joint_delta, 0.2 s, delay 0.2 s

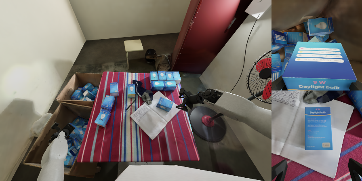R joints -30 -67 60 104 -37 -29 30, 500 -250 157, 25 51 -82, 89 -45 -1, 88. L joints -20 21 22 -80 62 31 -25, 354 617 -67, 42 30 -86, 78 -59 18, 66. Torso joints -161. Base. Head 0 57. Camera 160 62 830, 55 0 -84, 0 -100 0

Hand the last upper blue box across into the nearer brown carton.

R497525511473520503499501 L502500500500500500495524 B500500500 E500501
